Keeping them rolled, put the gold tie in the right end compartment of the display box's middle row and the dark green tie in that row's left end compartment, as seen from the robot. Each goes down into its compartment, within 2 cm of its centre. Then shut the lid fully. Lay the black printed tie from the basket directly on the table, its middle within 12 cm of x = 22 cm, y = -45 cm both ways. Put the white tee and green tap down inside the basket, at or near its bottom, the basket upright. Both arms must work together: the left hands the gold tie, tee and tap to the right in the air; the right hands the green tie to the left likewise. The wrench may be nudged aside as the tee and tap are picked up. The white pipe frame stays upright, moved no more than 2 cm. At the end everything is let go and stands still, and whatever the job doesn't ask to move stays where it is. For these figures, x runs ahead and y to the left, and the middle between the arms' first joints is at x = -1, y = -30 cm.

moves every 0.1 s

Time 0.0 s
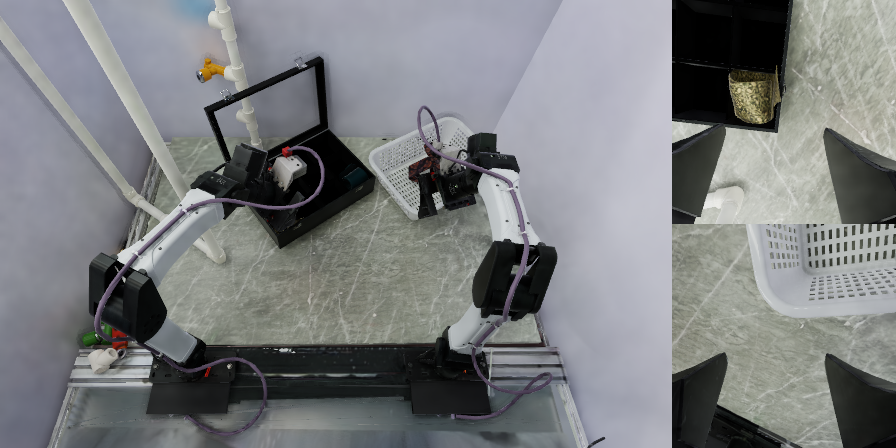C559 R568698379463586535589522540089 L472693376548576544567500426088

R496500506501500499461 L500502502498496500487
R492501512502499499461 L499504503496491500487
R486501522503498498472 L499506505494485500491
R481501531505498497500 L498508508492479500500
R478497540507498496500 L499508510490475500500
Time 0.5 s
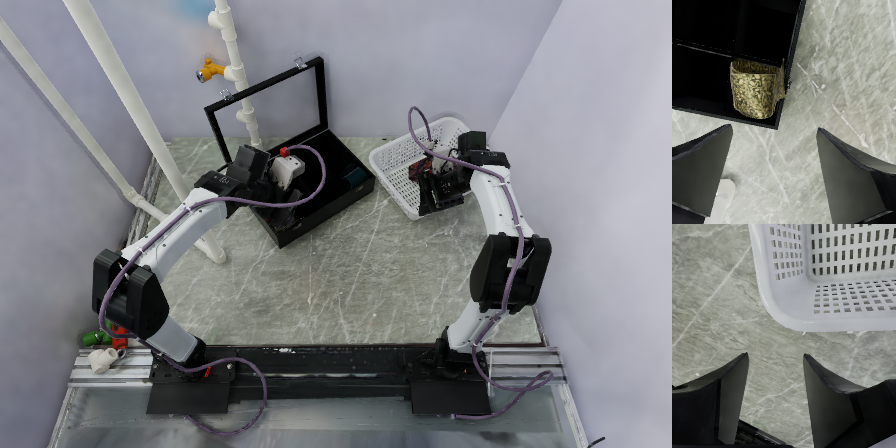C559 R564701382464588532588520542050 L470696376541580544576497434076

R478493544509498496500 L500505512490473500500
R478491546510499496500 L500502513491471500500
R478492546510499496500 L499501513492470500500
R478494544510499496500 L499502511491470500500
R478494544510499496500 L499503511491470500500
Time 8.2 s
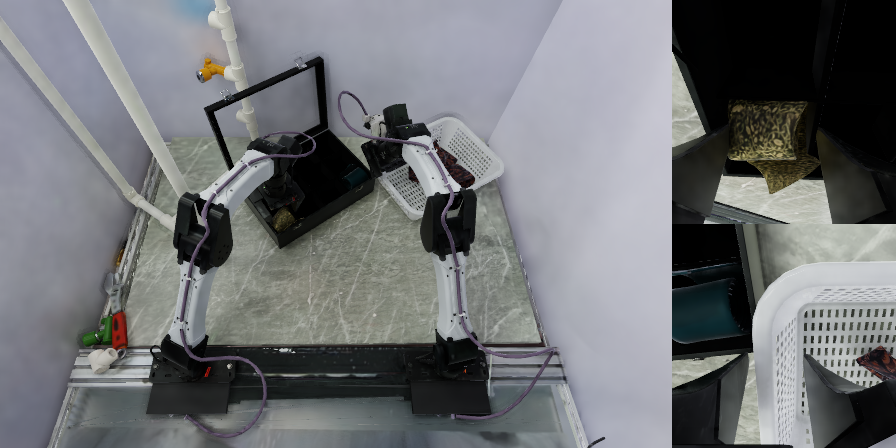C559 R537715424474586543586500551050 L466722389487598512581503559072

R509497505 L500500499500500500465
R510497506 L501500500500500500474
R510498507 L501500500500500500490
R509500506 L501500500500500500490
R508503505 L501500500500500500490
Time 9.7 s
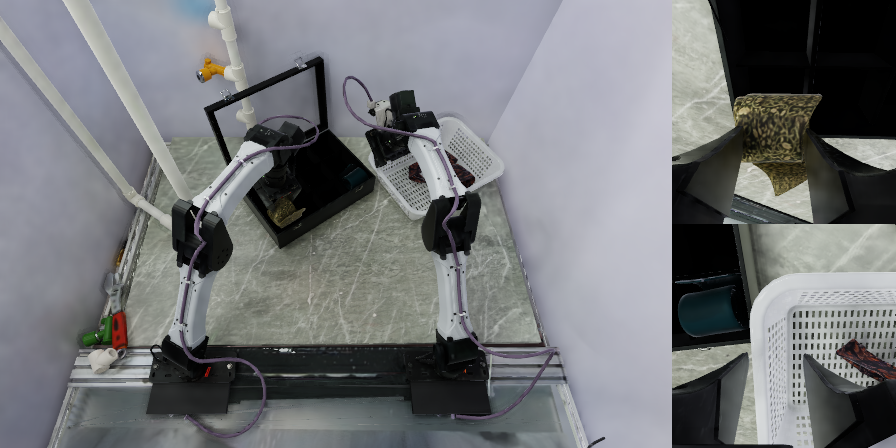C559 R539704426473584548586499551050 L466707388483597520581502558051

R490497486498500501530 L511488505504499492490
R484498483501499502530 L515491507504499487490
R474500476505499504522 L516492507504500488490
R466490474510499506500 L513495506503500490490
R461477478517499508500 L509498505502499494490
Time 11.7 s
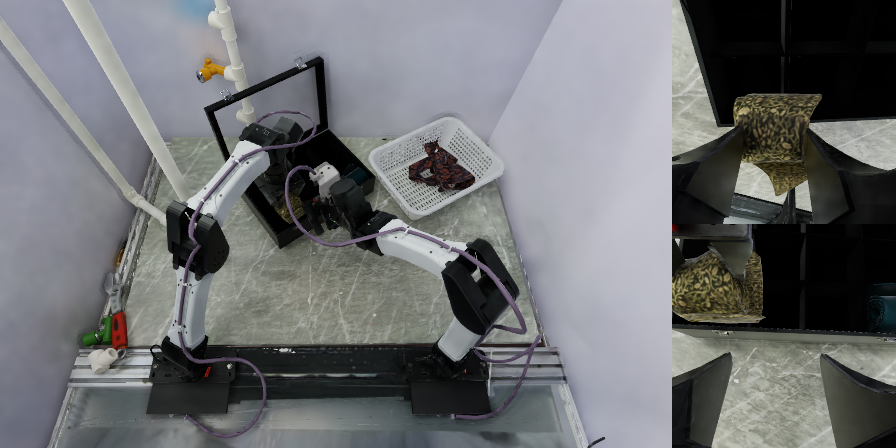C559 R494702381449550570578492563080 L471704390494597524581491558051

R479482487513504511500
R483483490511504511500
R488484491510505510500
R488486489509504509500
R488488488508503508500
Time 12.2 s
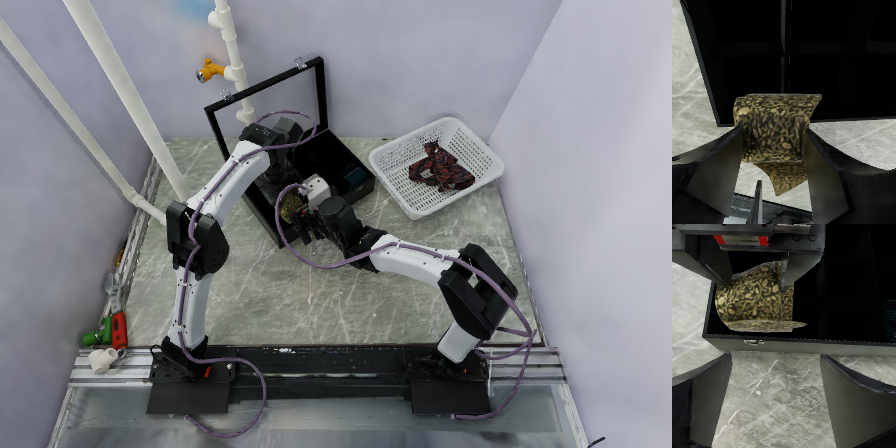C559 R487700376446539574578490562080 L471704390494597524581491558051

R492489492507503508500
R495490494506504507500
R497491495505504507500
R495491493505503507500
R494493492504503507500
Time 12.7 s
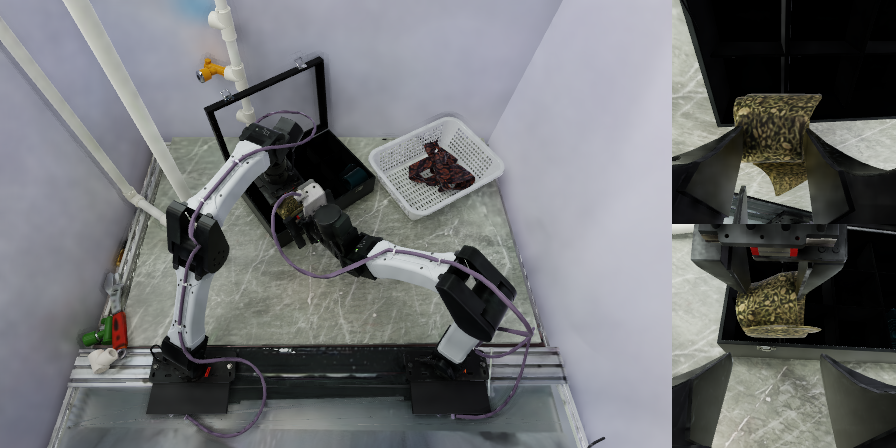C559 R484698374444534576578490562080 L471704390494597524581491558051

R495494492504503506500
R496494493504503506500
R499496495503503505500
R501498497502503504500
R502498498501503504500
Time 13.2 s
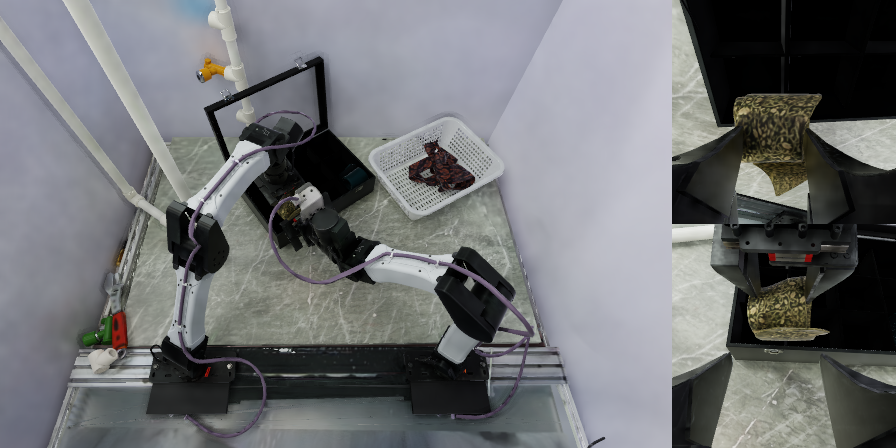C559 R482697372444531577578489561080 L471704390494597524581491558051

R502498498501503504500
R502498498501503504500
R502498498501502504500
R501497499501501503500
R500495500
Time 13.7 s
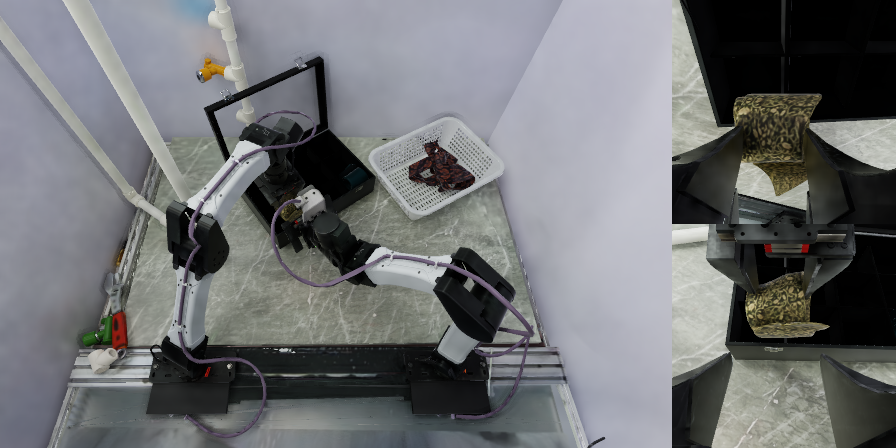C559 R483698372445529578580491560080 L471704390494597524581491558051

R499495500
R500497500
hold
hold
R500502499
R500502499
R500502499
R500502499
R500502499
R500502499
R500502499
R500502499
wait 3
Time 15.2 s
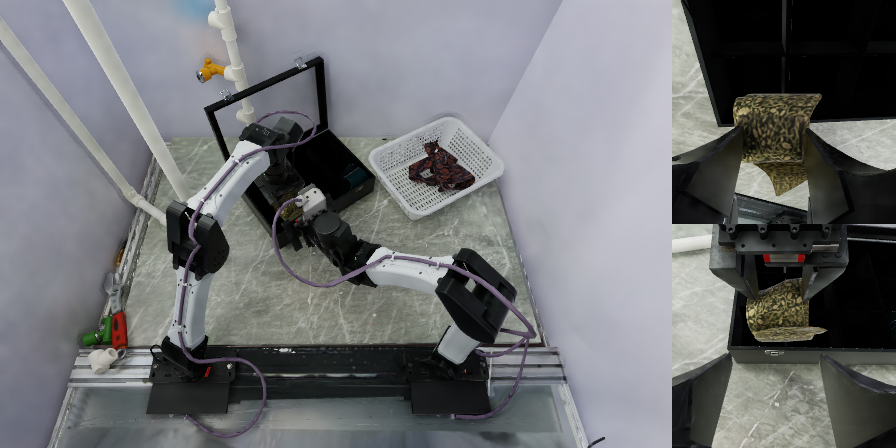C559 R482697372445528579580492559080 L471704389494597524581491559051

hold
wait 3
R496502507
R492504513
R486507521501500499500
R480509529
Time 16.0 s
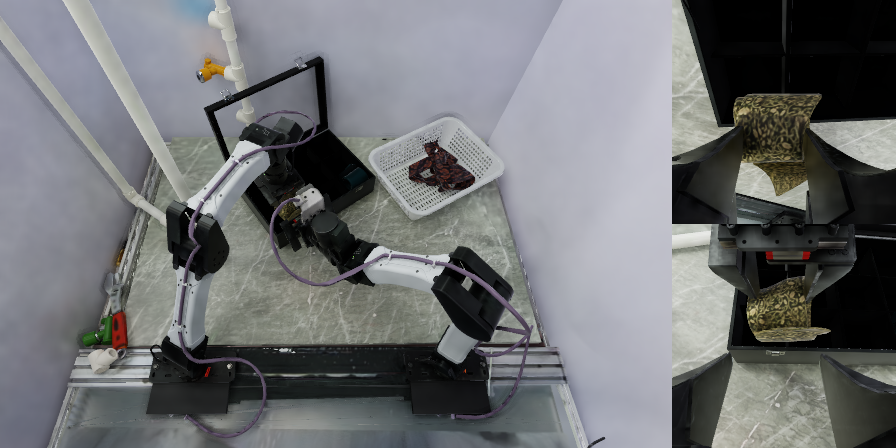C559 R481699373445530578580491560080 L471704389494597524581491559051

R478508532
R480505533
R483500529503500502500
R484498526503500502500
R488496520503500502500
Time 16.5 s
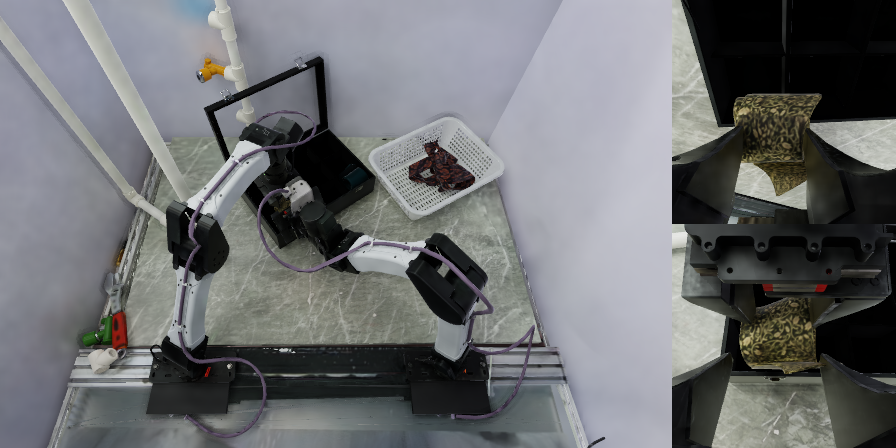C559 R475703381445531578580490560080 L471704389494597524581491559051

R491495515503500502500
R494495512503500502500
R495496511503500502500
R495495511503500502500
R495495511502500502500
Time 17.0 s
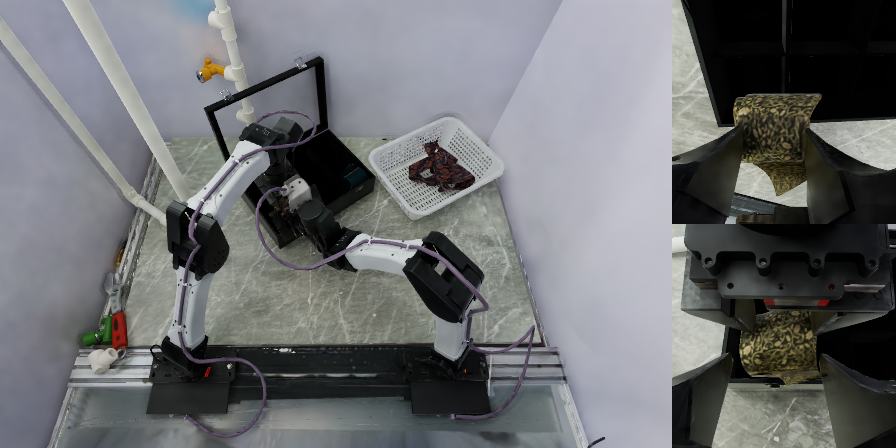C559 R474702382445530578579490560080 L471704389494597524581491559051

R496496509502500502461
R498497506501500501461
R499498502501500501471
R498498500501500501490 L502500501
R498498500501500501490 L502500501
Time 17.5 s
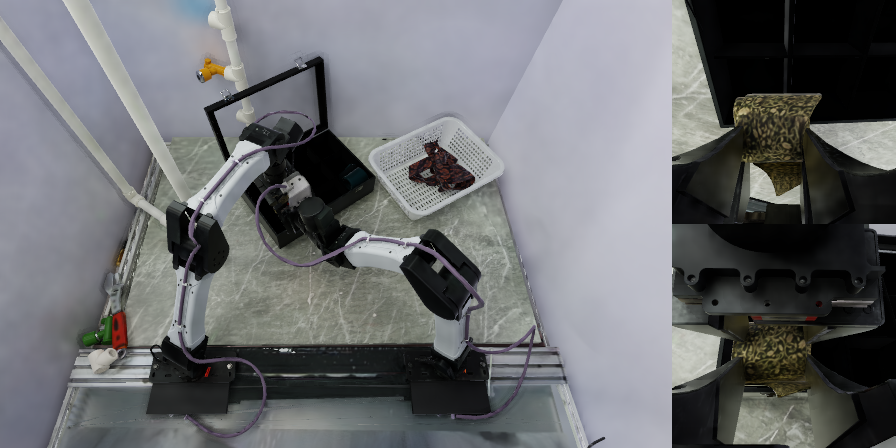C559 R474702384445529578580490559051 L470704389493597524581492559051

R498498500501500501490 L502500501
R499498500 L502500500500501499523
L503500500500501499523
L503500500500501499519
L502500500
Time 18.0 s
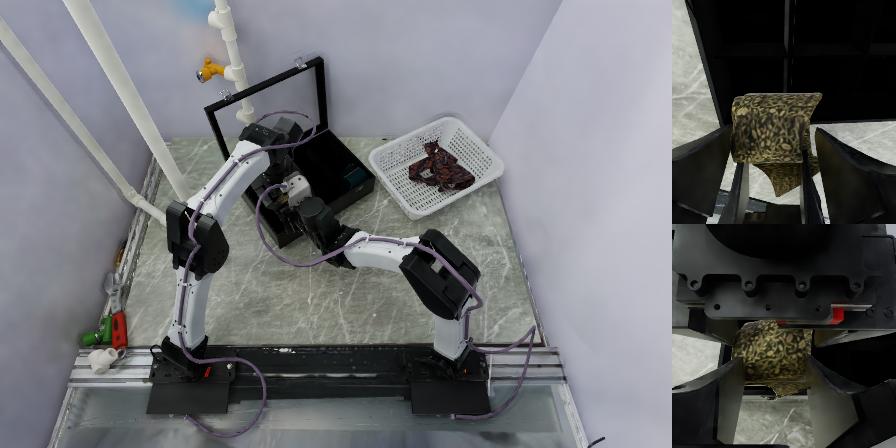C559 R474702385445528579580490559051 L470704389493597524581492559073

L502500500
hold
hold
L501494499501500499500
L501487498501500498500
R507501503 L500479495503500496500
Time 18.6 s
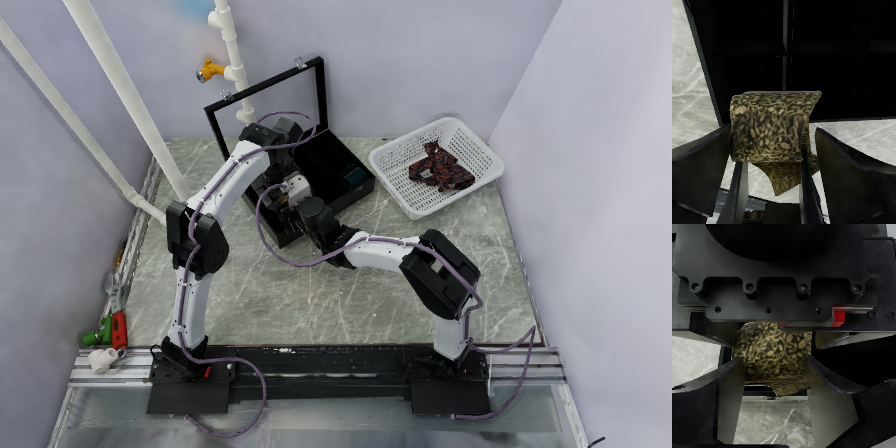C559 R474701385445527579580490559051 L471704389494597523581491558073

R512502507 L499471493504500495500
R521502513 L495471490506500493500
R529503517 L491475488507500492500
R535503519 L491486491505500494500
R543505523 L491491494502500497500
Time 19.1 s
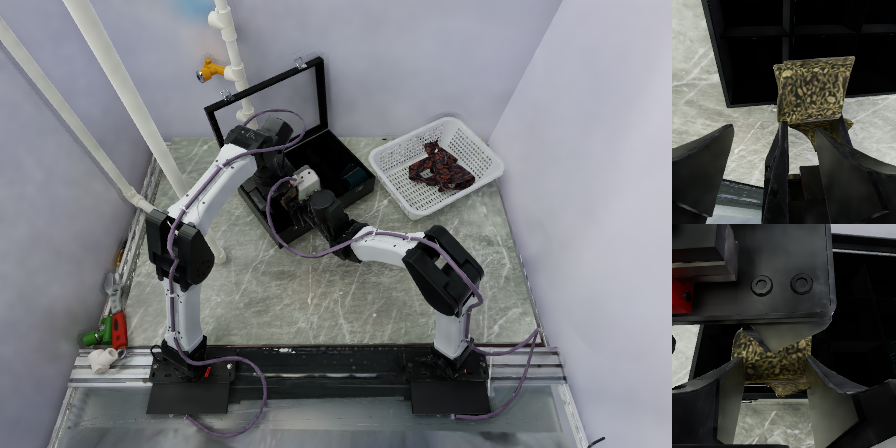C559 R481703391446529579580490559051 L469697385501596528580482558073

R540500523499500499490 L497494504503500498500
R532494521 L499499505
R524492522499497500490 L499499503
R520492524499497499490 L498500503
R515492530497497499490 L498500502
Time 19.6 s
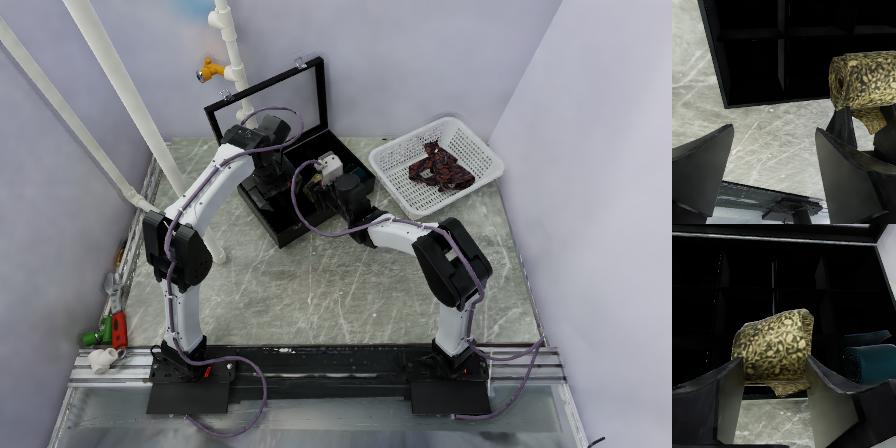C559 R494703403448530580582490556051 L469696386502596529580480557073

R512494534496497498490 L498500501
R511503536494498497490
R512513533491498495490
R513517532490498494490 L500498500
R513515532490498494490 L500498500
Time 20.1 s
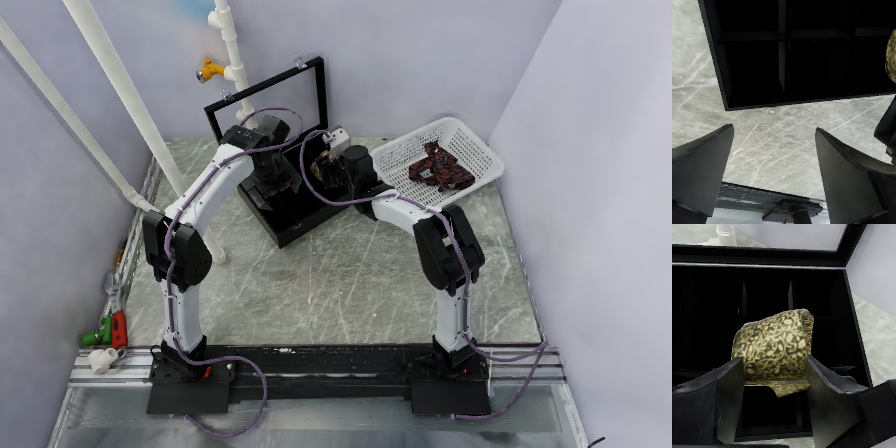C559 R499700419449532580582491556051 L469697386502596529580481557073

R514513532490499495490 L500498500
R513512528491499495490 L500498500
R510513518491499496490 L500498500
R508514513492498496490 L500498500
R507514509492498497490 L500498500
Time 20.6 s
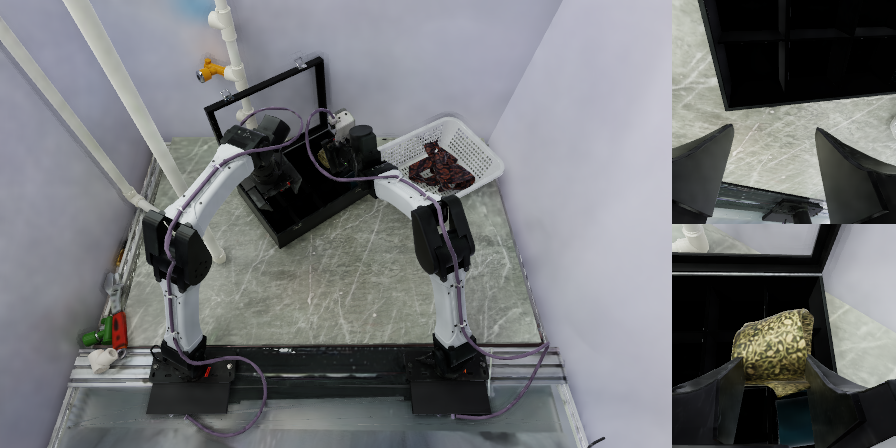C559 R503700431452538579583491555051 L469696386502596529580480557073

R506511510493498497490 L500498500
R507510509494499498490
R506509506494499498490
R505509504495499498490
R504509504495499498490
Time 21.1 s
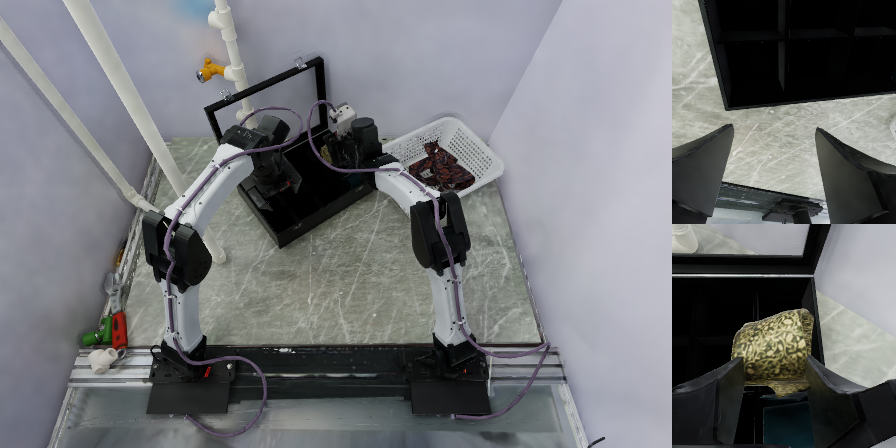C559 R505701435452540578583491555051 L469696386502595530580480557073

R504508504495499499490
R505508505495499499490
R505508504495499499490
R504508502496499499490
R503508499496499499490
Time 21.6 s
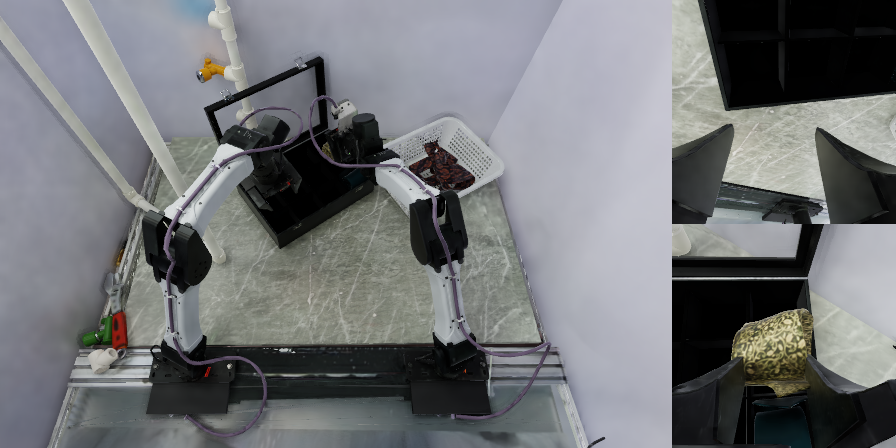C559 R506701438453542578583491555051 L469696386502595530580480557073

R502508497496498499490
R501507497496498499490
R501506498497499499490
R501506498497499500490
R502506498
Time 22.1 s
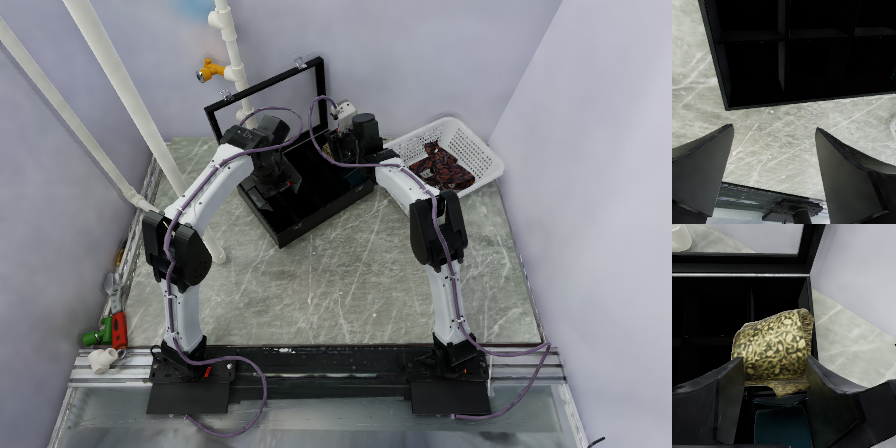C559 R506702438452543576582492556051 L469696386502595530580480557073

R501505498
R501503499
hold
hold
hold
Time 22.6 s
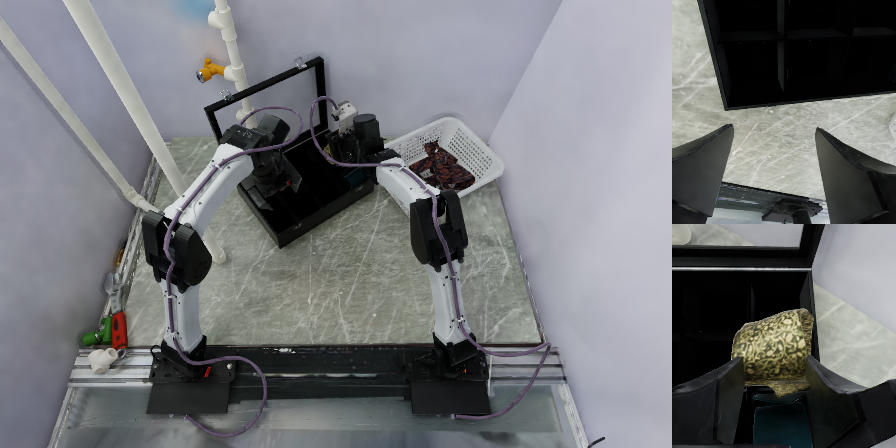C559 R506703437452545575582493557051 L469696386502595530580480557073

hold
R500504501 L503501500503501502500
R501509501 L506501500506502503500
R501517502 L511502501511503506500
R501524502 L515505502515503508500
R501530502 L519508503517504510500
R501534500 L520509507519503510500
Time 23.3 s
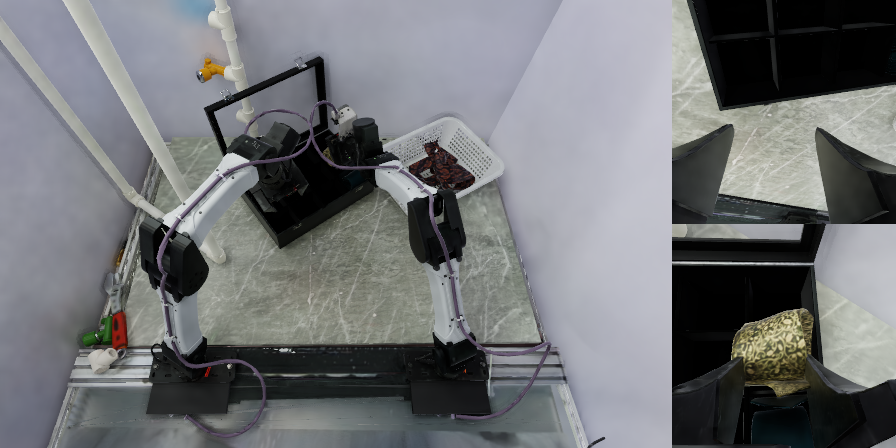C559 R506708438452545575582493557051 L473695384499591540584479551073

R501532500 L517509510521502510500
R501527501 L516508512522501510500
R501519501 L516506512523501510500
R501514501 L517504513524501510500
R501511500 L517504512524501510500
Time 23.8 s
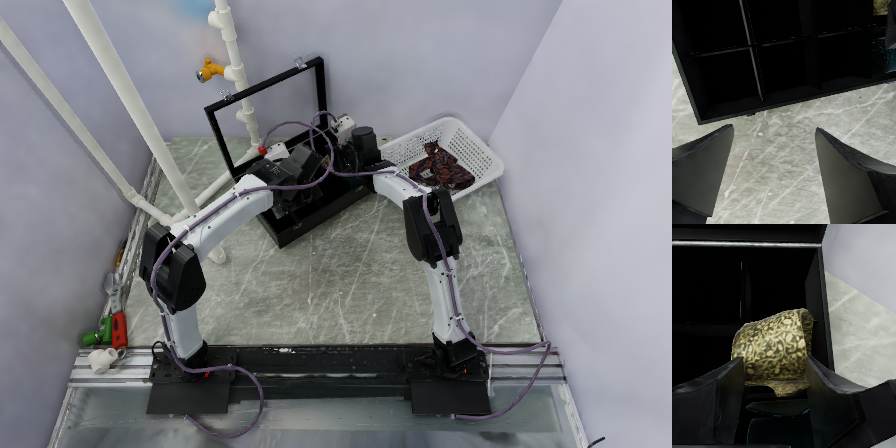C559 R506715438452545575582493557051 L480698384493580559588478541073

R502511499 L516504512524502511500
R502511499 L515502512524502511500
R502511498 L515501511524502510500
R502511498500501499516 L515500511524501510500
R502510498500501499516 L515499510524501510500
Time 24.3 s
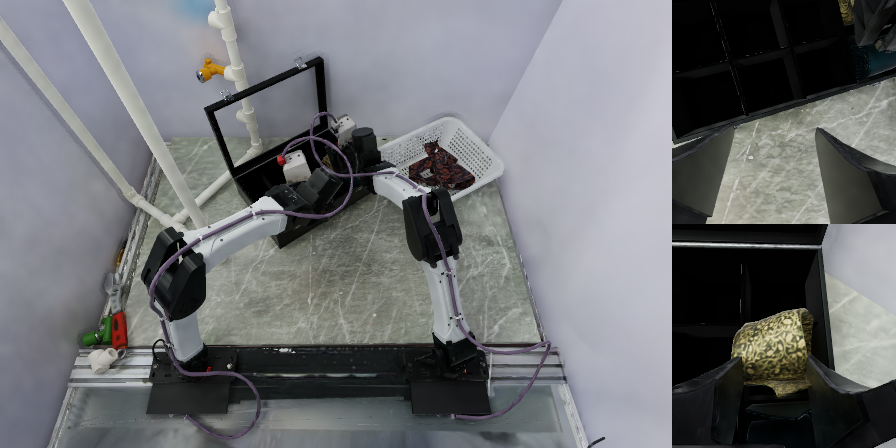C559 R506716438451544576582493557059 L487700385489564576593480531073

R502510498500501499513 L515499509525501510500
R502508499 L515500508524501510500
R502505499 L515500507524501510500
R501503499 L516498507524501510500
R502494498 L516501507524501510500
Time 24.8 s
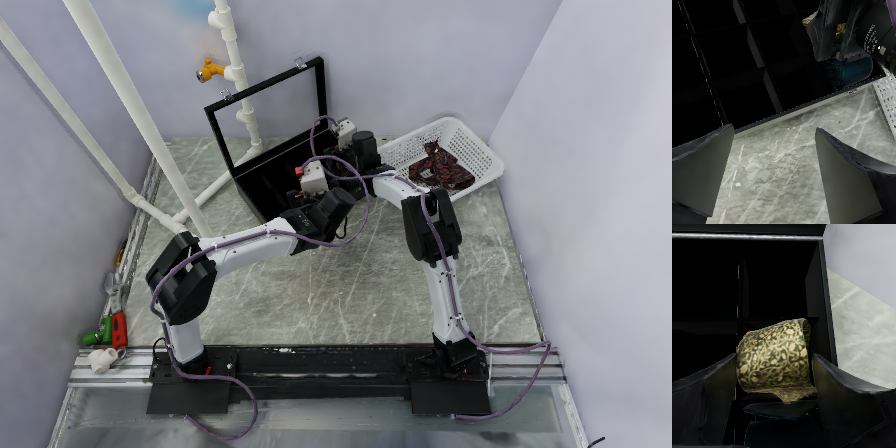C559 R506718438452544576582492556066 L494698386489542590596482520073

R502487497 L516505505523500510500
R504478494498501499500 L516509505523500511500
R506470491497501498500 L516511503522500511500
R509466487494501496509 L515510502522501511500
R512460484492501495509 L515507500522501510500
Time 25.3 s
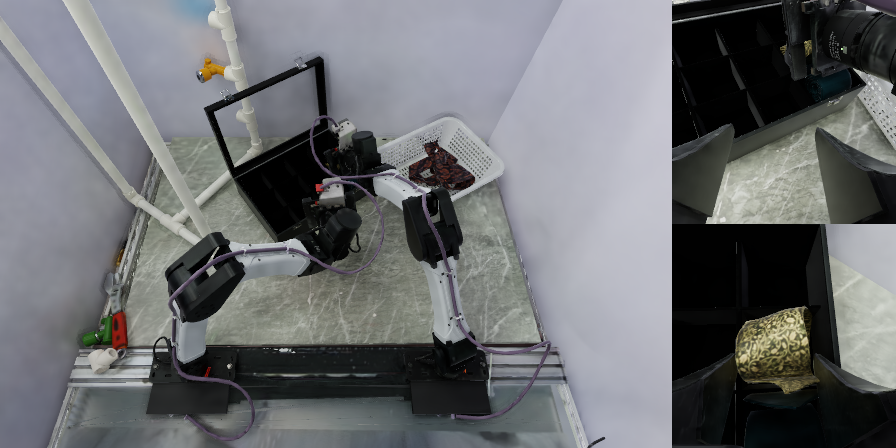C559 R508719436454550573582494556071 L501700388490517598599490512073

R515461481488501493507 L514505499522501509500
R518463480485502491500 L514504498521501509500
R520467477483502489500 L511504496519501507500
R522473475482503488500 L507503495516501506500
R520481477485502490500 L503501494512500504500
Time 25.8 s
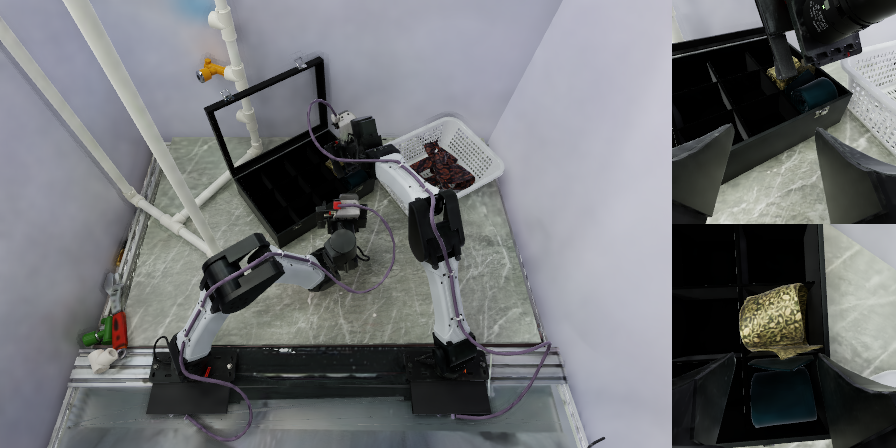C559 R511712431461566564583495555075 L506701389492495600600499508073

R519490476485502491500 L501500494508500502500
R517496478485501491500 L501502495504500500500
R516497480486501492500 L502505495
R514497484488501493500 L502509495
R512501485490501494500 L503510495
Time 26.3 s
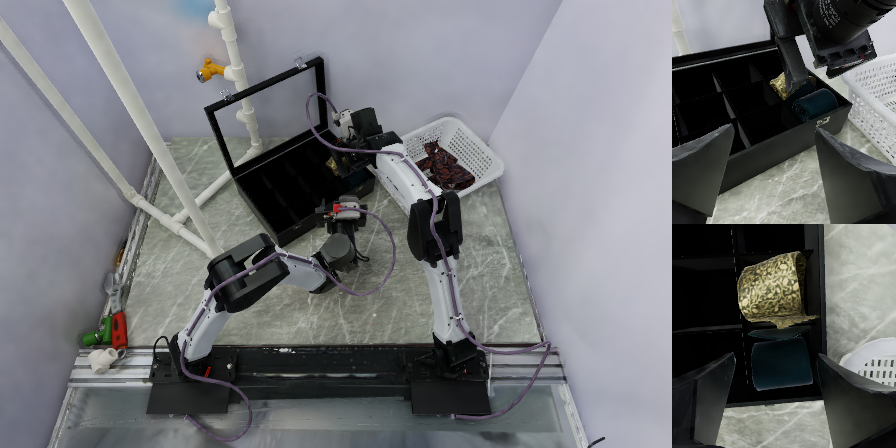C559 R515711426467576556584496555075 L506699388490490599600498509073

R512501486490501494500 L503510496
R511499487491501494500 L501511497
R511497487491501494500 L500508498
R511496488493501495500 L498504499
R509495489494500496500 L498503499
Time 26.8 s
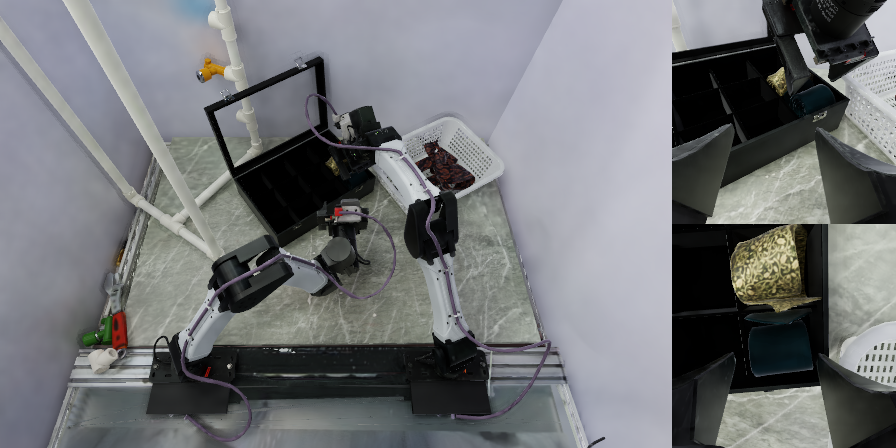C559 R517713423472582549584496554075 L507701387491489599600498509073

R507495491496500498500 L498503499
R505494494497500498500 L498503500
R505493496
R505493496
R504493497
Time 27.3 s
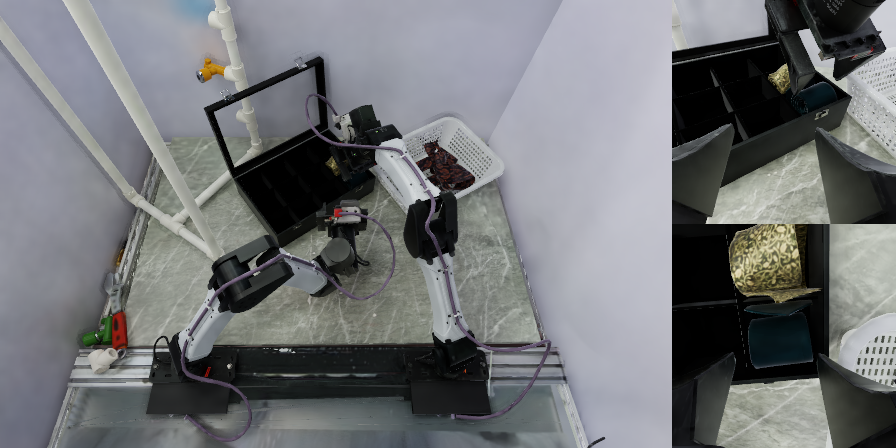C559 R518712422473584547584497554075 L506701387491490599600499509073

R503496497
R502498498
R500498500
R499498501
R499497502
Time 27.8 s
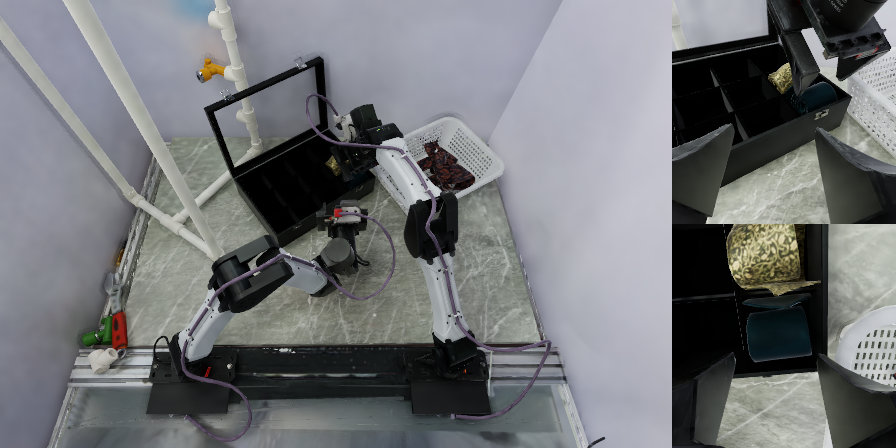C559 R519712421474585546584496554075 L506701387491490599600499509073

R499498502
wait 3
R497505502
R496510504
R494515506
R493518509
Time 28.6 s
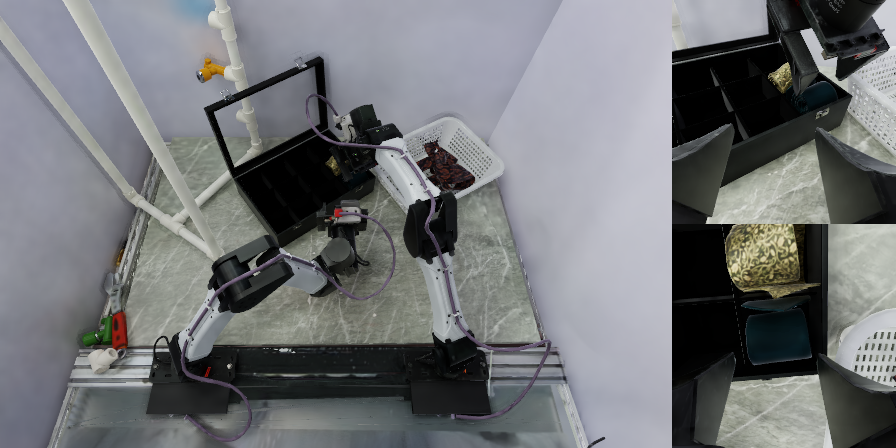C559 R519713421474585546584496554075 L506702387491490599600499509073

R492518510
R492512509
R492507509
R492504509
R492505509
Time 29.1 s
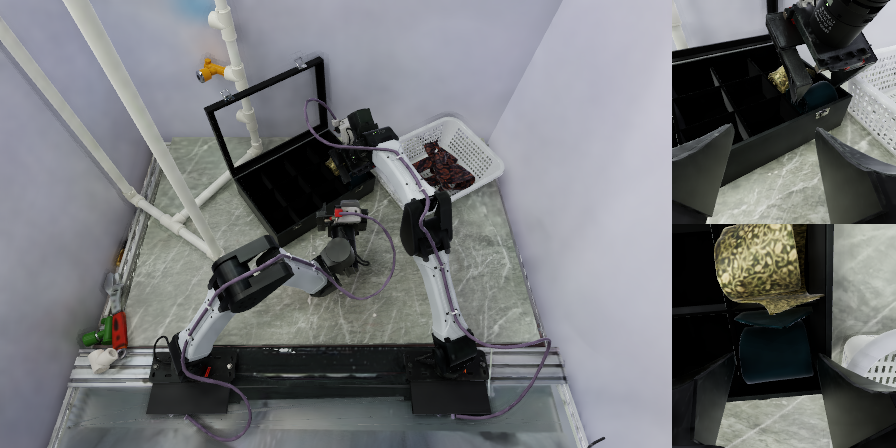C559 R518718424475586545584496554075 L506702387491490599600499509073

R492508508
R493509507
R494508506
R495506504
R495504503
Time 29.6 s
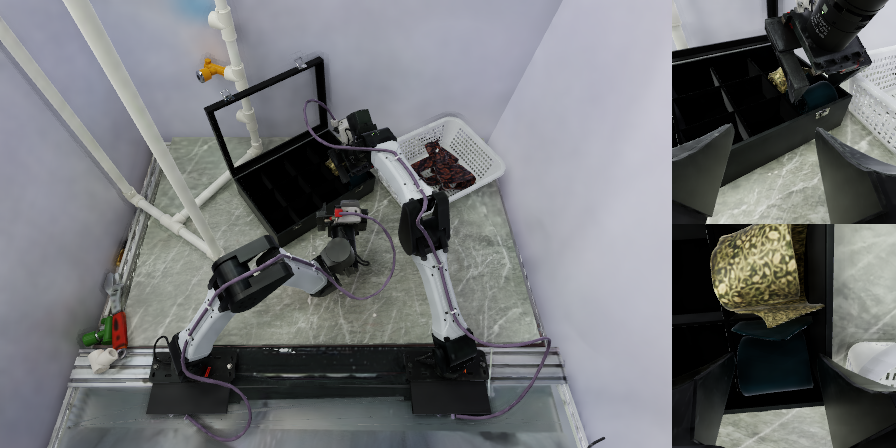C559 R518720425475585546584496554075 L506702387491490599600499509073

R495502502
R496502502
R497502502
R497502502
R498502500
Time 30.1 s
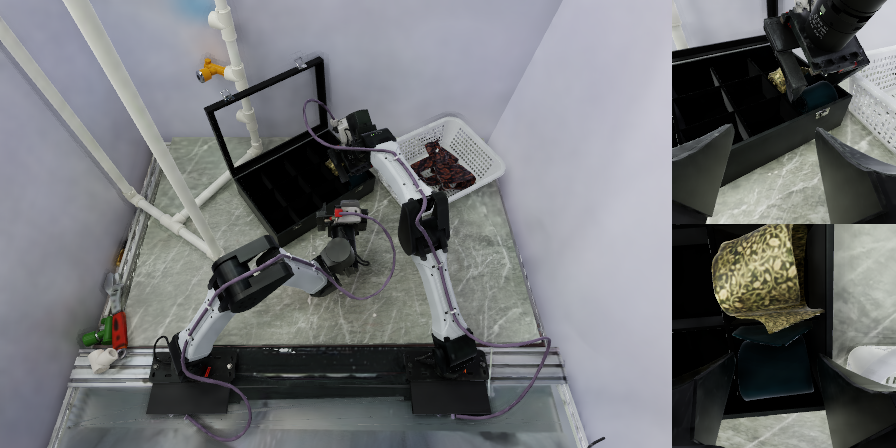C559 R517720426474585547584496554075 L506702387491490599600499509073

hold
hold
hold
hold
hold
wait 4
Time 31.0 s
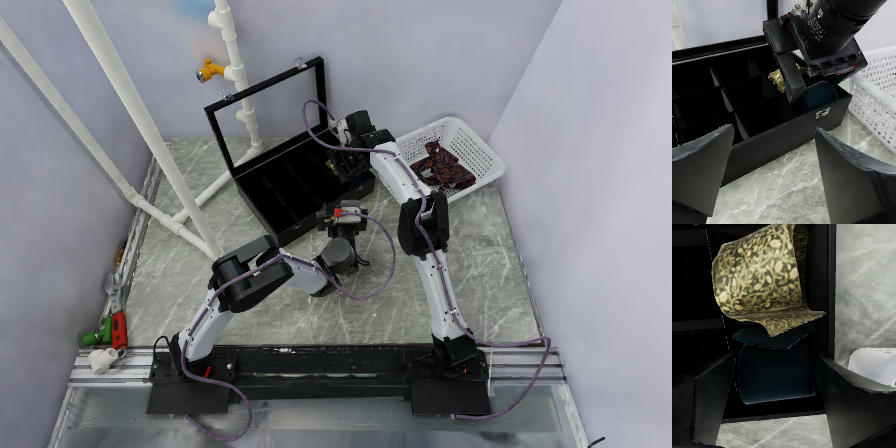C559 R517721426474584547584496554075 L506702387491490599600499509073

hold
R501498499
R501498500
R500497500
R500497500
R500497500
R500497500
R500497500
R500498500
R500497500
R500497501
